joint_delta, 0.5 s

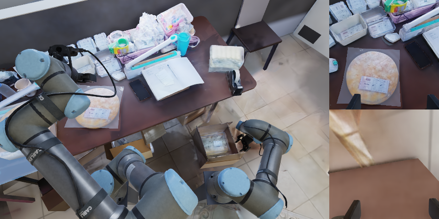R joints -126 -199 -45 -55 103 -316, 388 -657 -590, -26 44 -86, -96 -17 21, 87. L joints -46 -53 -109 -85 71 41, 375 339 444, 51 1 -86, 0 -100 -1, 87. Camera -105 16 1074, 47 -1 -88, -3 -100 0

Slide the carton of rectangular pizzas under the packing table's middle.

R503500493505502502500 L500500500500500500501
